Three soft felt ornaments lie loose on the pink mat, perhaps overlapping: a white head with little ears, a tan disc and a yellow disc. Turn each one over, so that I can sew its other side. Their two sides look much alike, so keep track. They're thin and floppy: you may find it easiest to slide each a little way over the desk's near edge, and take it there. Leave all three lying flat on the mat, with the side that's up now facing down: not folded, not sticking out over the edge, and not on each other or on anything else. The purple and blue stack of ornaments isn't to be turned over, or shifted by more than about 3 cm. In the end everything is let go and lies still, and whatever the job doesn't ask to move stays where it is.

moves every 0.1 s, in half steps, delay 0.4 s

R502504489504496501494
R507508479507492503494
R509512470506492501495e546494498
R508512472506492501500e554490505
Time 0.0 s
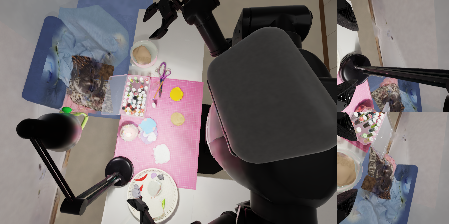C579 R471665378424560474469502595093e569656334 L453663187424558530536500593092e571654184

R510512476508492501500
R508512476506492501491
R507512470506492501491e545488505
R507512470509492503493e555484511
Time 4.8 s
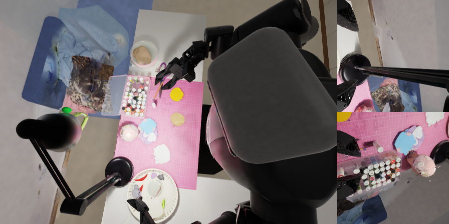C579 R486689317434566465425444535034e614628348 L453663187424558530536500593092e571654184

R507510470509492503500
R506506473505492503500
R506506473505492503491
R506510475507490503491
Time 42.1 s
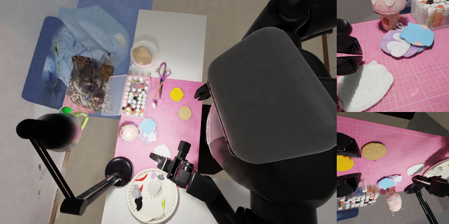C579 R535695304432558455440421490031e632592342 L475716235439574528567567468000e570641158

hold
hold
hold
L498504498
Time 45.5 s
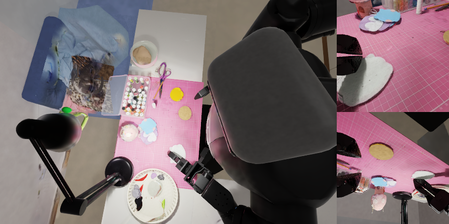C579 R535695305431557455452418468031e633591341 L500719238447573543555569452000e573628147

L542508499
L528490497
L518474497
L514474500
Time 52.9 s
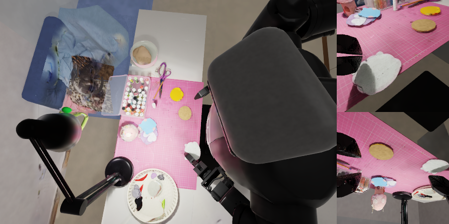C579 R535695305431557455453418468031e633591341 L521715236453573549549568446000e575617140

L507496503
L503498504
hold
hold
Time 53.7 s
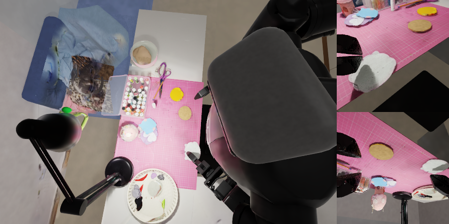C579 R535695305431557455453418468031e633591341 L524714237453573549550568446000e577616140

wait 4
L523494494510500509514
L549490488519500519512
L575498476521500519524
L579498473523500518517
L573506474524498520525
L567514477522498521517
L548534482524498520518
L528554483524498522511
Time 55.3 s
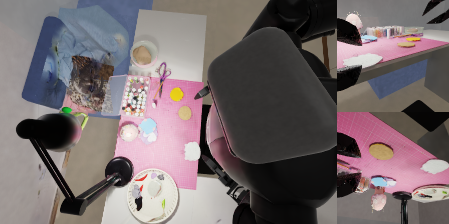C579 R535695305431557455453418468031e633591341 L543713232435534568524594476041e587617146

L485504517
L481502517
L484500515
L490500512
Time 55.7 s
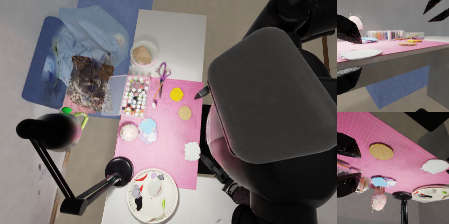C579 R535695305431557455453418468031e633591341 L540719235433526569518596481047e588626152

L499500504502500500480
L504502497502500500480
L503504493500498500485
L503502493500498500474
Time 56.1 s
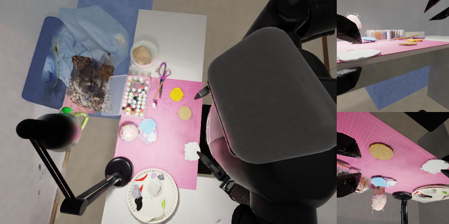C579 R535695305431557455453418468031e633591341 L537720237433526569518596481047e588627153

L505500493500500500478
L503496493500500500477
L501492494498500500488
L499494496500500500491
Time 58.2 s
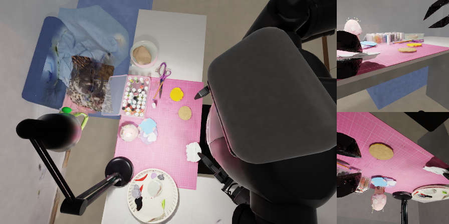C579 R535695305431557455453418468031e633591341 L537707237435530570520595478009e585618145

L441488536495506497491
L437492537496506499491
L435498539495504497491
L435496535496504499491
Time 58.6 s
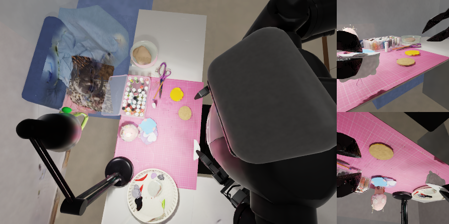C579 R535695305431557455453418468031e633591341 L532696241440536571523593472009e579611139

L435494537496504499491
L435498537495504497491
L439494536498504498491
L459494523
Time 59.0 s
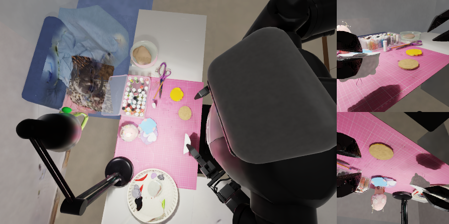C579 R535695305431557455453418468031e633591341 L520696248444541572525591467009e575615139

L468494517498502498491
L473500519
L470494517498502500491
L485498509523478466491
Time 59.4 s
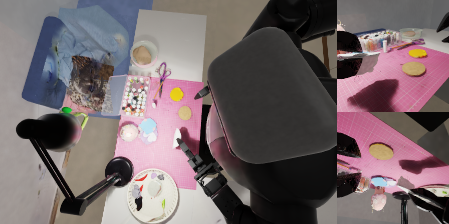C579 R535695305431557455453418468031e633591341 L509697254448545572526589463009e572621141

L492496503548456433491
L496494503556448424491
L496494501554448424491
L498496500554448422491
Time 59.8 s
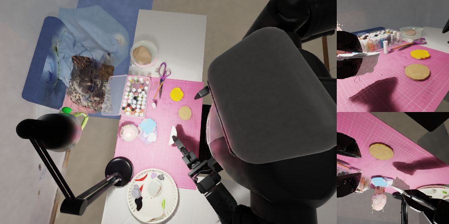C579 R535695305431557455453418468031e633591341 L505697257450548572533588465009e571624143

L496494501554448422491
L496496499554448424491
L496496499554448424491
L496500499554448422491
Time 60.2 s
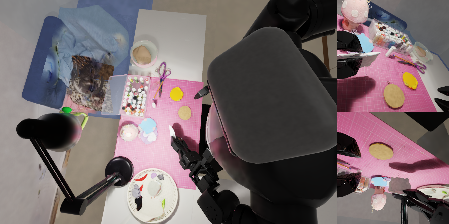C579 R535695305431557455453418468031e633591341 L505697258450548573583549525009e579625147

L495498497554448422491
L493496497554446422491
L493496495552446423491
L493496495549450429491
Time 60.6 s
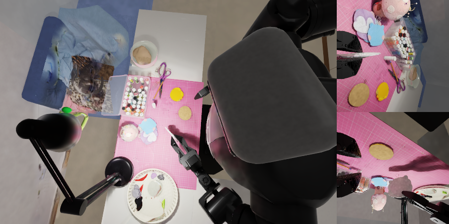C579 R535695305431557455453418468031e633591341 L505697258451547573579489560009e589626154

L491498493546454434491
L493502493538462445491
L493502493531468454491
L497512496518480473491e499504506
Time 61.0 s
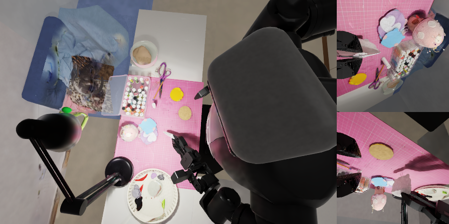C579 R535695305431557455453418468031e633591341 L505696259451547573528429564009e600629167

L497520496506490489491e489502484
L505520503505498493491
L503514504505498495491
L500510502503498495491
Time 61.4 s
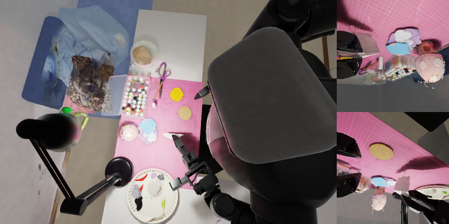C579 R535695305431557455453418468031e633591341 L504696258450547573483412544009e605631178

L503510504503498495491
L501510504503498495491e490502486
L501510504503496495491e489502482
L505508503
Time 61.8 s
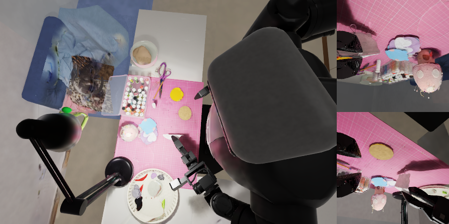C579 R535695305431557455453418468031e633591341 L504700257449547572477412541009e603632176

L507504505
hold
hold
hold
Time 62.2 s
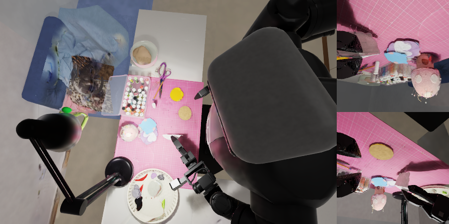C579 R535695305431557455453418468031e633591341 L504702257449547572473412539009e602632174

hold
hold
hold
hold
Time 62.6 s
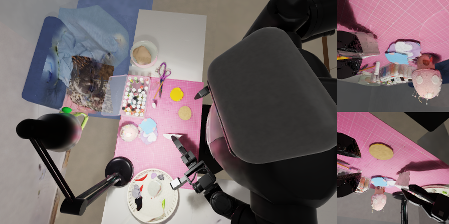C579 R535695305431557455453418468031e633591341 L504702258449547572473412539009e602632174

hold
hold
hold
hold
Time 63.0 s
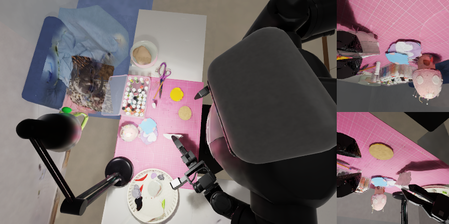C579 R535695305431557455453418468031e633591341 L504702258449547572473412539009e602632174

L508506472
L515514445497500496491
L518524426493500495491
L511514454
L513518455495500497491
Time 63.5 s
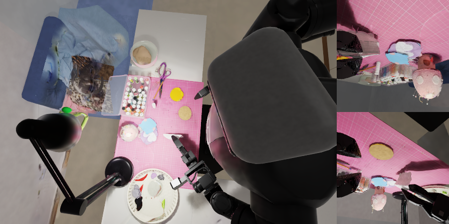C579 R535695305431557455453418468031e633591341 L505702256449546573474411538009e602631173

L515520445495500497491
L517528430493500495491
L511518456
L510516464495500497491
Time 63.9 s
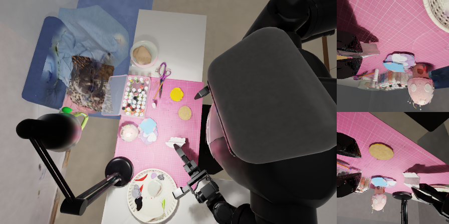C579 R535695305431557455453418468031e633591341 L507705246450550571471413540009e602627168

L510516464
L510518462495500497491
L507516468e502496500
L506512477498500498491e502498502
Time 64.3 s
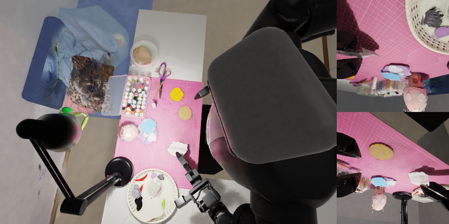C579 R535695305431557455453418468031e633591341 L510709236451553569469415543009e602624164

L501508482
L502506486498500498491
L502506488
L502506489
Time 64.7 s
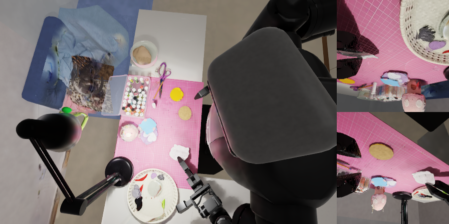C579 R535695305431557455453418468031e633591341 L512713229453555568468417545009e602622162

L502506489
L502506489498500500491
L502502489
L503498491
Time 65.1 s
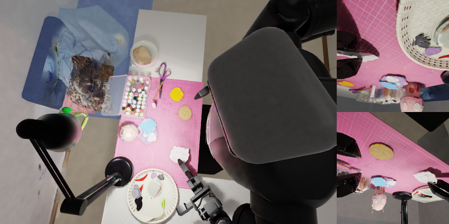C579 R535695305431557455453418468031e633591341 L513714227453556568467417546009e602622161

L499496494
L498496498
L498496498
L498498498
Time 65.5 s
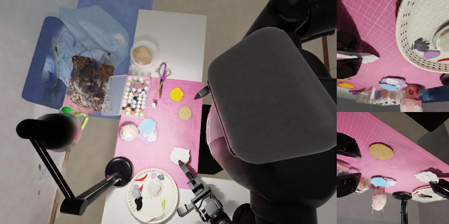C579 R535695305431557455453418468031e633591341 L514715225453557567467418547009e602621161

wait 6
R490504504500502498495 L500500500493500493517
R479508508501504496495 L500500500484500488517
R471508509 L499496504482500489515
R473504507500502500500 L499496504486500490506
R475508508502504498491 L499496504491500493512
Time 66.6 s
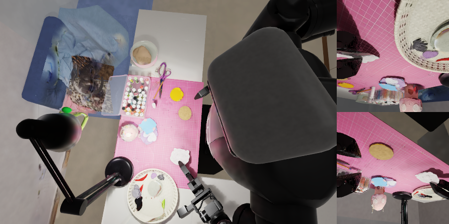C579 R534695305431558455452418468030e633591341 L513715225453558567466419548010e602621161

R475510508502504498491 L498500502491500495511
R471508507502504498493e492522511 L498500502491500493508
R471510509502504498500e490522512 L497500505491500493500
R471508507502504498500 L497500505491500493500
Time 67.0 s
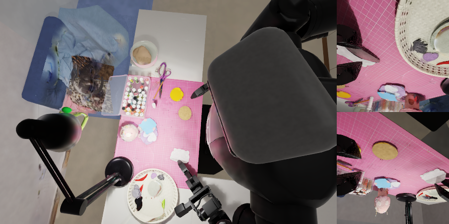C579 R529697307432560458449420469024e632596342 L513715225459570559460429557027e602621161

R471508509502504498500 L499500506491498493500
R478504504 L497498505495498497500
R479506506500504498492 L501498504495500497500
R477510508501506496492 L503504495491500493500
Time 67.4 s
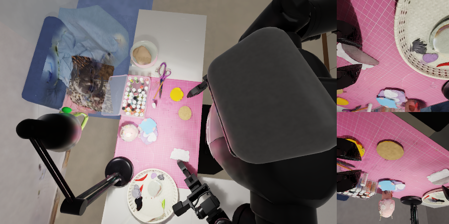C579 R525699308432562461446421470018e631599343 L513715225463576554457435562035e602622162

R471510509502504498494 L504502497491500493500
R471508507502504498500 L502500498491500493500
R471510509502504498500 L504500497493498493500
R471508507502504498500 L502500498493498493500
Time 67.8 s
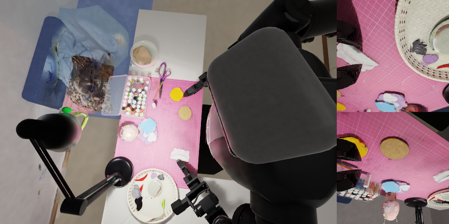C579 R520700310432564464443423471012e629604343 L514716225466581548454441566035e602623162

R475508508502504498500 L504502497493500495500
R475508506502506498490 L503498495
R473512508501506496490 L510496488498500498500
R471510507499506496495 L514496484
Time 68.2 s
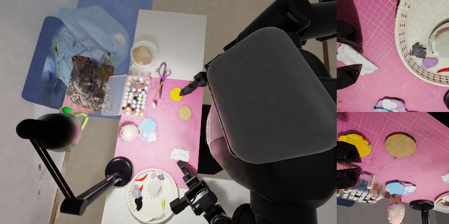C579 R514702312433566467441425471009e627610342 L515716223471586543451448570035e601624163

R471510509502506498500 L514494484
R473512507502506498500 L514494484498500498500
R473512507501506496500 L514496484e512486502
R477508506e485520509 L510496488
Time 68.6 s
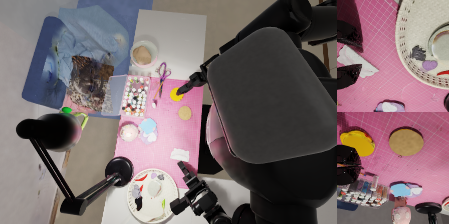C579 R509705314433568470437427473000e625615342 L516715221472587541450450571035e602623162

R479508506502502500500e486518510 L508490487500498500508
R483514505502502498500 L508480485502498502508
R483514505 L509478482505500503506
R481514505500502498500 L509478482505500503500
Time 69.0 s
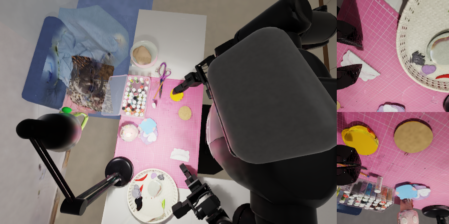C579 R504707315434570474435429475000e623620341 L518714218472587540450451572035e603619161

R481516505502502498500 L511478480
R483510505 L510482484502500502500
R485514505502504498500 L504484487507500505515
R483522505501506496500 L502484488511500508515
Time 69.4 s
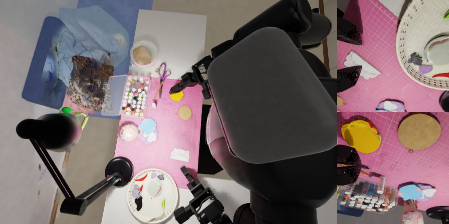C579 R501710316435571475433430475000e620624342 L519710216470585543451448570042e605615160

R480522503501504496500 L503486483511500508511
R481520505502504498500 L505490481509500507500
R483518505 L503492483509500505500
R492512501e489506510 L503490483509500505514
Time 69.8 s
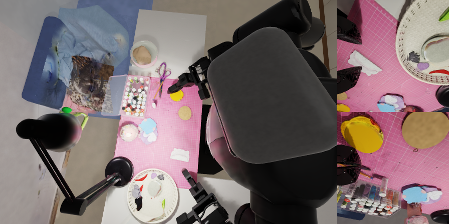C579 R498713317435573478431431477000e617628341 L519705214467581548454441567053e607610159

R496504501e494500513 L504488485509498507514
L504490485509498507512
L504492485507498505505
L502492486507500505500
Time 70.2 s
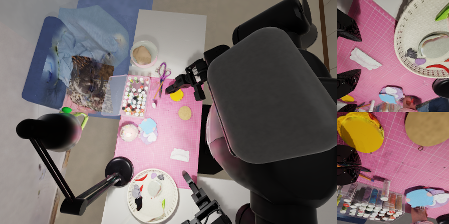C579 R495716318436574480430432477000e615631341 L519703212463576554457435562058e608606158

L502492489507500503500
L504498489504500501500
L503496491505500503514
L503496491505500503514
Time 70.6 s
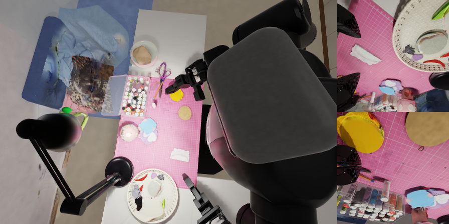C579 R495716318436574479430432477000e614631342 L519699210459570559460428557071e609604158

L503496491505500503511
L503496491505500503505
L503496491505498503500
L503496491
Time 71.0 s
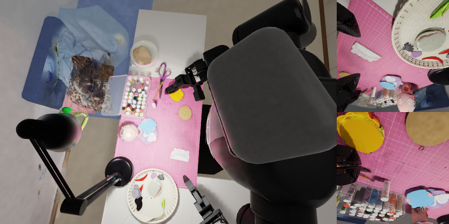C579 R495716318436574479430432477000e614631342 L519698209457566562462425554076e609603157

L505496491504500501500
L503494491507500503500
L502498489505500503500
L503496491505500503500
